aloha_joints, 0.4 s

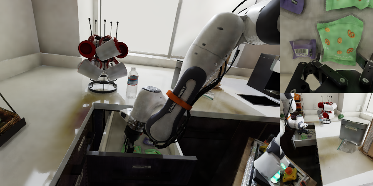R joints 35 42 0 -120 11 174 -22, 505 354 -151, 16 16 -97, -72 69 0, 89. Camera 172 682 369, 60 -69 -41, -71 -69 12
[0.610, 0.725, 0.005, -2.091, 0.185, 3.042, -0.388, 1.00]

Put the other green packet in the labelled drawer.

[0.612, 0.717, 0.005, -2.095, 0.187, 3.031, -0.388, 1.00]
